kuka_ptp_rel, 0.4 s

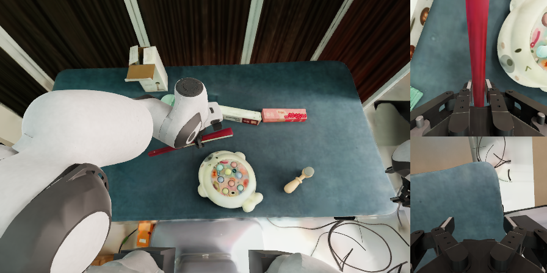R joints -28 -11 -20 -152 -6 142 9, 280 -557 157, 0 0 -100, -99 12 0, 81. L joints -1 11 -20 -139 8 150 -1, 454 64 90, 0 0 -100, -95 -31 0, 19. Camera 112 6 875, 41 3 -91, 3 -100 -2

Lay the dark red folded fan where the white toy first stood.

L: PTP_REL {A1 3.85, A2 -4.55, A3 1.86, A4 -6.07, A5 -3.20, A6 1.76, A7 6.51}
L: GRIP(0.0)
